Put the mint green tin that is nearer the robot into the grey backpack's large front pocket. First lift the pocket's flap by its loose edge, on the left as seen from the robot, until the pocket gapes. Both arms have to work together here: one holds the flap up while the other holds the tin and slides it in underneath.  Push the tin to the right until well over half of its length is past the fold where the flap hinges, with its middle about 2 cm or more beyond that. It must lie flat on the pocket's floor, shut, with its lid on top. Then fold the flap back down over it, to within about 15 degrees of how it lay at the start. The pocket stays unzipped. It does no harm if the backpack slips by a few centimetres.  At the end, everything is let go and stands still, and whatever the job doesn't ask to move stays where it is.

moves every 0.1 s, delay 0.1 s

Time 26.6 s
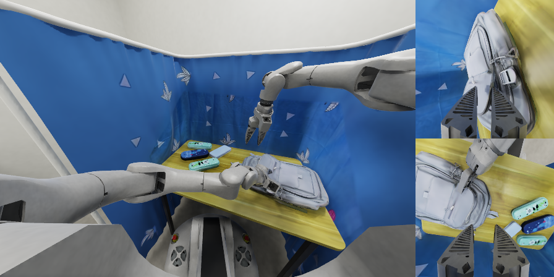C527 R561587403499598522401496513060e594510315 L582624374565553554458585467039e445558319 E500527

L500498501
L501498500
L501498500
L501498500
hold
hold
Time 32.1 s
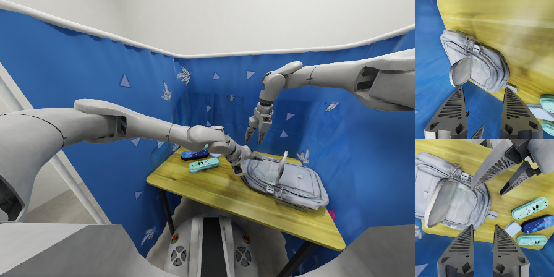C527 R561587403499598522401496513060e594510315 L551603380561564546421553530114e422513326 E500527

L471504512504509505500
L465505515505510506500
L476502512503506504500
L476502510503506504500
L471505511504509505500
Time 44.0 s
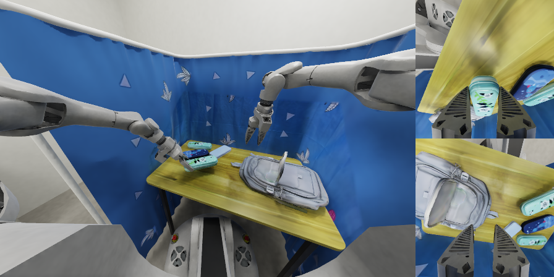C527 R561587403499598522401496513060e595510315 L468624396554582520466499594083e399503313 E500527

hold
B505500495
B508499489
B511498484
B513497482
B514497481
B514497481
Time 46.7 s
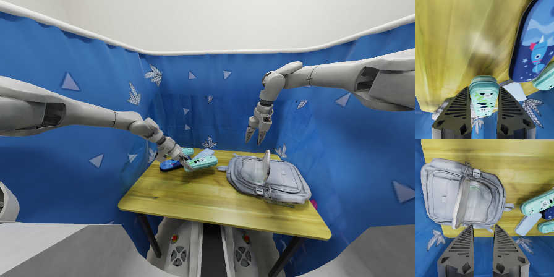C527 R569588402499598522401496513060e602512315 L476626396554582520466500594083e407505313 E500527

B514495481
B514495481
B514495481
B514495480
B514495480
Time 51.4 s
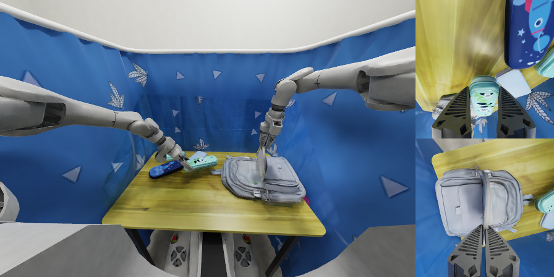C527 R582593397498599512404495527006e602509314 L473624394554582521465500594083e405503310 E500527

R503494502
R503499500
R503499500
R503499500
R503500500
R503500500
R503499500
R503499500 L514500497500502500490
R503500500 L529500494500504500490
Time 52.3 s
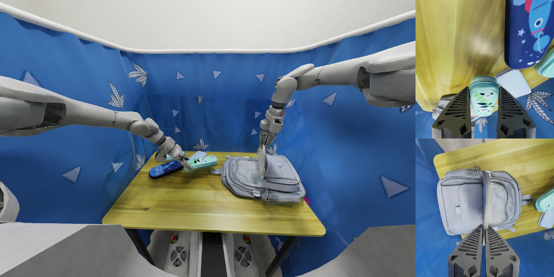C527 R582592398498599513404495527006e601507314 L474624394554582521465499594083e406503311 E500527

R503500500 L538500492500505499490
R503500500 L523502494
R503499500 L523502493499502500490
R503500500 L531501492499503500490
R503500500 L538501490499505500490
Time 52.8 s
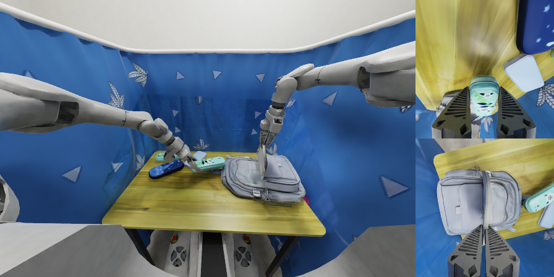C527 R582592398498599513404495527006e601507314 L487624392555581518470500595083e410503314 E500527

R503499500 L523502493500503500490
R503500500 L523502494500503500490
R503500500 L530502492499503500490
R503499500 L537501491499504500490
R503499500 L522502494
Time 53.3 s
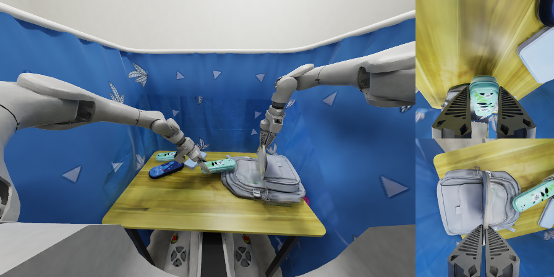C527 R582592398498599513404495527006e601507314 L504624388557581513477500597083e418503318 E500527

R503500500 L522502495500503500490
R503500500 L530501494500503500490
R503499500 L537501491500504500490
R503500500 L522502494
R503500500 L522505497499502500490
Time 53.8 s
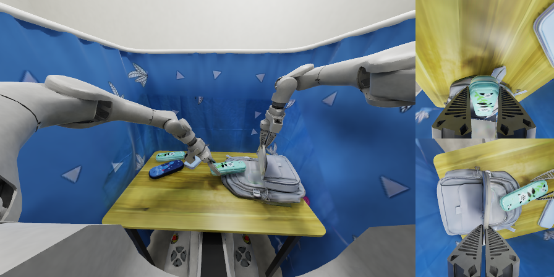C527 R582592398498599513404495527006e601507314 L517624386557581511482500598083e426504322 E500527

R503499500 L530506499
R503499500 L526506496499502500490
R503500500 L523508497
R503500500 L527508500
R503500500 L530506497500501499490
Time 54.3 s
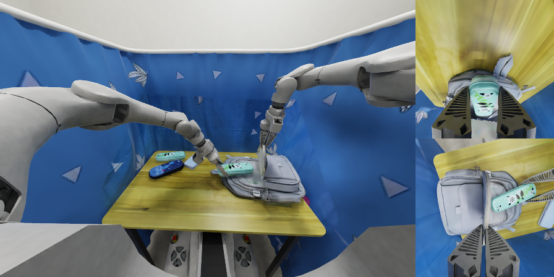C527 R582592398498599513404495527006e601507314 L530627386557581509484500599083e435507324 E500527

R503500500 L529505495500502500490
R503499500 L528503494
R503499500 L529501493500502500490
R503500500 L528501493499503500490
R503500500 L529501493
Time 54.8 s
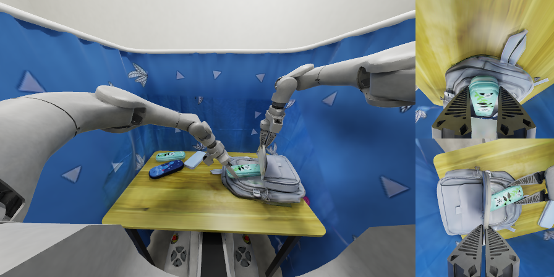C527 R582592398498599513404495527006e601507314 L544628384558581508487500599083e446509326 E500527

R503500500 L529502492500502500490
R503500500 L529502492500503500490
R503500500 L528501493
R503499500 L529501493500502500490
R503500500 L527502492499503500490
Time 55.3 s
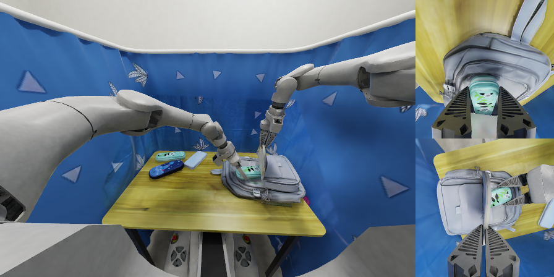C527 R582592398498599513404495527006e601507314 L558628382558581506490500600083e457511326 E500527

R503500500 L524502492
R503499500 L515502496
R503500500 L512503496
R503500500 L512503496500501500490
R503500500 L510502496
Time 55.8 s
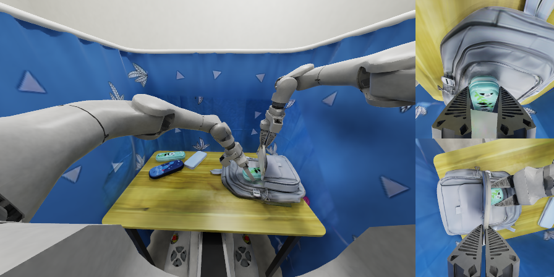C527 R582592398498599513404495527006e601507314 L566629380558581504492501600083e465514324 E500527

R503500500 L508502497
R503500500 L508502498500502500490
R503499500 L508502498
R503500500 L506502499
R503500500 L505502498
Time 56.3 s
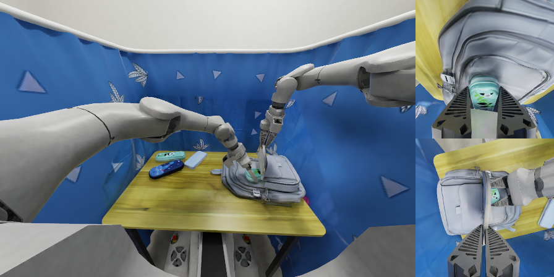C527 R582592398498599513404495527006e601507314 L569629379558581503494501600083e469515323 E500527

R503500500 L506503498
R503499500 L507503498
R503499500 L504502498
R503500500 L502501499
R503500500
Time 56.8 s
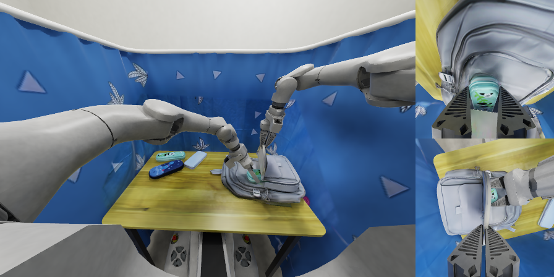C527 R582592398498599513404495527006e601507314 L571630379558581503494501600083e471516323 E500527

R503500500
R503500500
R503499500
R503500500
R503500500
R503499500
R503500500 L500499499501500500516
R503500500 L500499500501500500516
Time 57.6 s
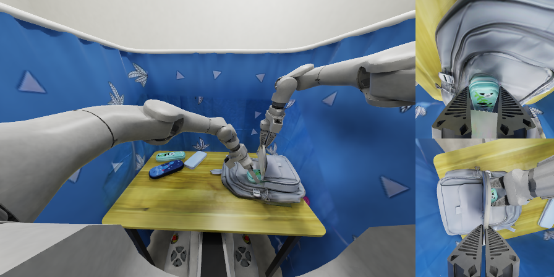C527 R582592398498599513404495527006e601507314 L571630378558581503494500600084e471516323 E500527

R503500500 L499499501500500500513
R503500500
R503499500
R503500500
R503500500
R503500500
R503500500
R503500500 L493491500
R503500500 L487481499
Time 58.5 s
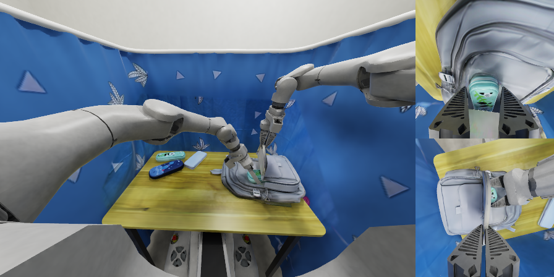C527 R582592398498599513404495527006e601507314 L571630378558581503495500600096e469515323 E500527

R503501500 L482477500
R503503500 L480477500
R503505500 L474479497499496500500
R503506500 L470480494500494500500
R503505500e501495498 L475486495500496500500
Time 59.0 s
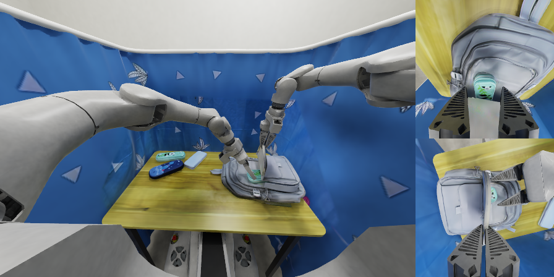C527 R582592398498599513404495527006e601507314 L562620377558581505492500600096e457506325 E500527

R503504500e501495498 L474488494499495500500
R502500501 L471489493499494500500
R502501501 L471489492499494501500
R502501501 L482493496499496500500
R503501501 L486494496500497500500
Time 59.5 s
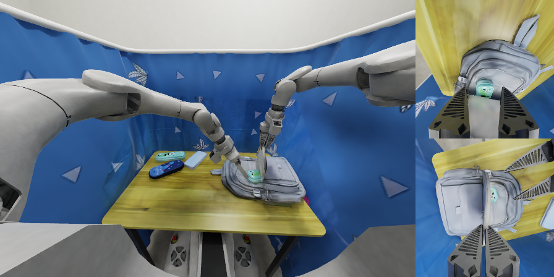C527 R582594398498599513404495527006e601507314 L549614374558581510484500599096e440499323 E500527

R503502501 L486494495500497500500
R503502501 L486495494499497500500
R503502500 L487496496499497500500
R503501500 L489497497
R503501501 L491498497499498501500
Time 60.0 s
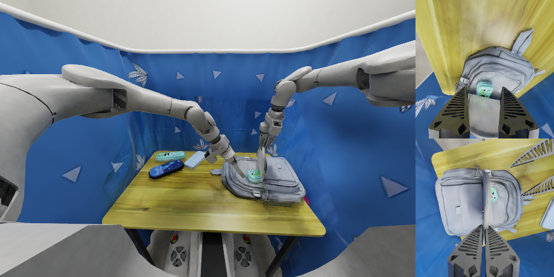C527 R582595398498599513404495527006e601507314 L543611372558581512480499598096e434497322 E500527

R503501501 L491499497
R503501500 L492499496499498500500
R503501500 L491499497
R503501500 L492500496
R503500500 L495500498
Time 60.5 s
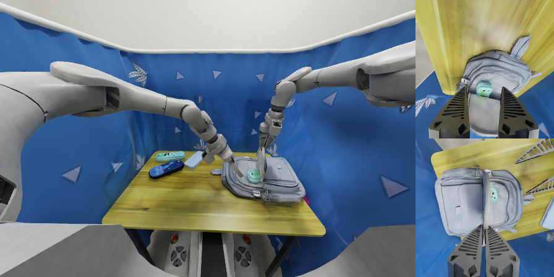C527 R582595398498599513404495527006e602507314 L540610371557581513478500598096e431496321 E500527

R503500500 L498501499
R503500500 L498501499
R503500500 L498501498
R503500500 L498501498
R503500500 L498502498
R503500500 L499501499
R503500500
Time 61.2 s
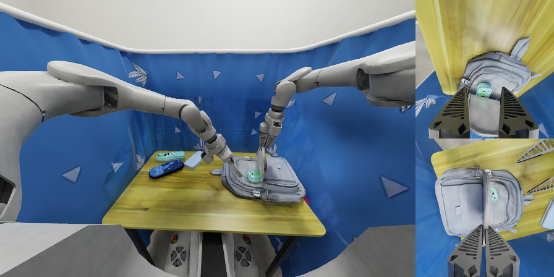C527 R582595398498599513404495527006e602507314 L539611371557581513478500597096e430496321 E500527

R503500500
R503500500500500500518
R503500500500500499518
R501501500501500500515
R497500500
R498498501
R498499501
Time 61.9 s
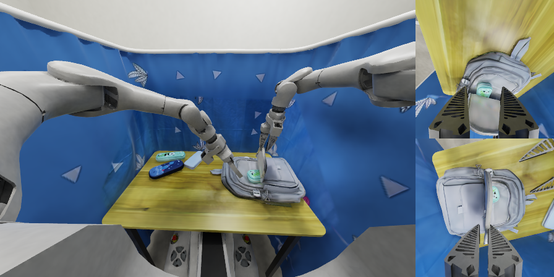C527 R584596398499599513404496527023e602507313 L539611371557581513478500597096e430496321 E500527

R497499500
R483502503500499501525
R469505507501499502525
R463506508501499503537
R463506508501499504526
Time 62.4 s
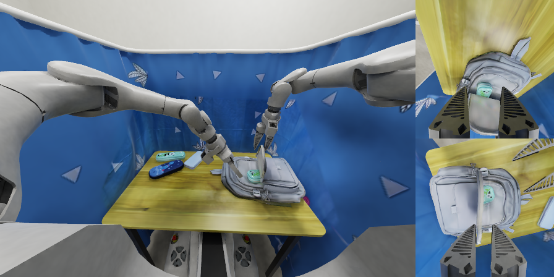C527 R577596400497599514404494526052e600507315 L539611371557581513478500597096e430496321 E500527

R463507508501499504531
R464507508501500505521
R465512508502499506510
R468517508502499507500
R475525506502499506500
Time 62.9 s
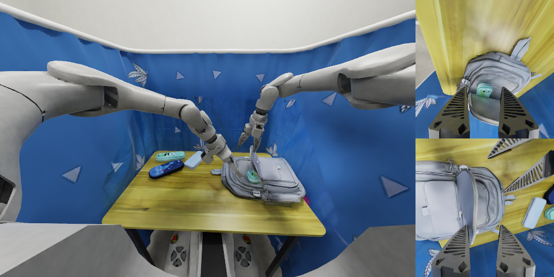C527 R558600405488598517404484524088e596510318 L539611371557581513478500597096e430496321 E500527

R479530505502499506500
R483534503501500504500e500523502
R488536502e497524503
R495528499
R498515499
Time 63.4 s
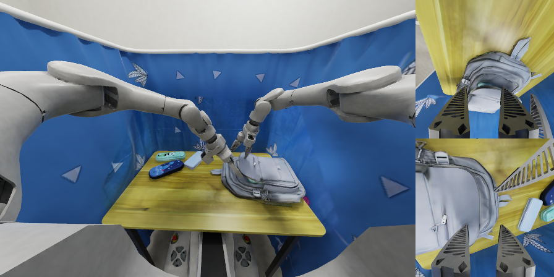C527 R548615407481596519406476523088e595518319 L539611371557581513478500597096e430496321 E500527

R500508501
R500507501
R501505500
R501502500
R502491499
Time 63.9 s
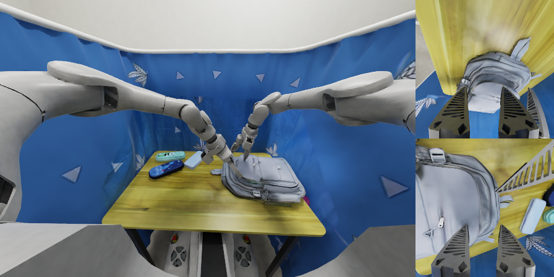C527 R548617407481596519406476523088e594519319 L539611371557581513478500597096e430496321 E500527

R504480498
R503473498
R502472497
R502472497
R503472497
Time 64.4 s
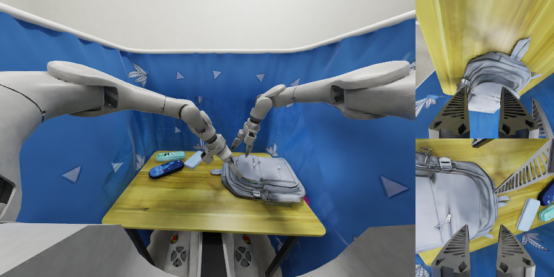C527 R549606406481596519406477523088e596515318 L539611371557581513478500597096e430496321 E500527

R502482499
R500493500
hold
hold
hold
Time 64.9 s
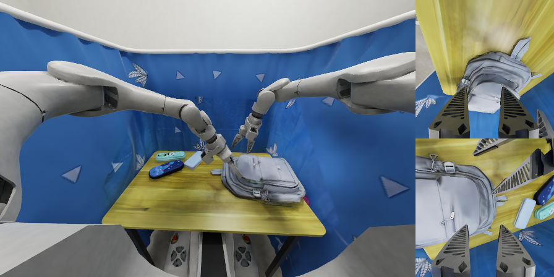C527 R550602406481596519406477523088e597512318 L539611371557581513478500597096e430496321 E500527

hold
hold
hold
hold
hold
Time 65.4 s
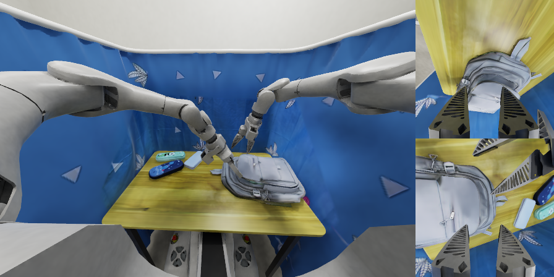C527 R550602405481596519406477523088e597512318 L539611371557581513477500597096e430496321 E500527

hold
hold
hold
hold
hold
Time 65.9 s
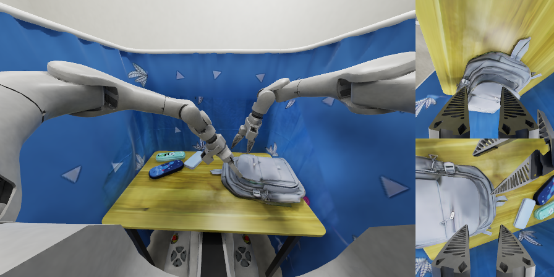C527 R550602405481596519406477523088e597512318 L539611371557581513477500597097e430496321 E500527

done
